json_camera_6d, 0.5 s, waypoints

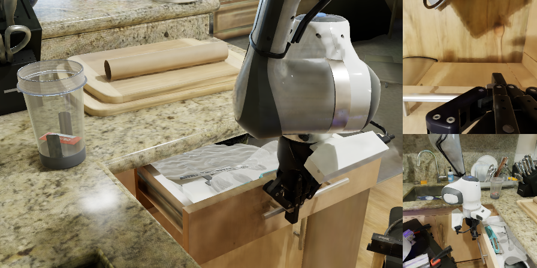R 154 138 852, -3 86 51, -84 26 -48, 0. Camera 590, 0 -89 -46
{"arm": {"position": [0.154, 0.138, 0.852], "rotation": [0.549, 0.437, -0.713, -0.835, 0.261, -0.484], "gripper": 0.000}}

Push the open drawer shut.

{"arm": {"position": [0.089, 0.094, 0.945], "rotation": [0.527, 0.631, -0.570, -0.834, 0.256, -0.488], "gripper": 0.000}}
